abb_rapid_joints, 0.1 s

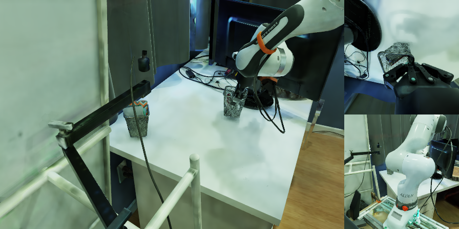R joints 2 38 17 -111 -4 161 -58, 634 241 101, 18 22 -96, -96 26 -12, 4. Camera -289 440 671, 82 5 -57, 6 -100 -1
MoveAbsJ [1.9,38.0,17.5,-110.9,-3.6,161.4,-57.8], vmax, fine, tool0;
g_MoveTo 4.2;

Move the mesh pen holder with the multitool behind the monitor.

MoveAbsJ [2.4,40.4,16.8,-109.6,-4.1,163.9,-57.8], vmax, fine, tool0;
g_MoveTo 0.0;
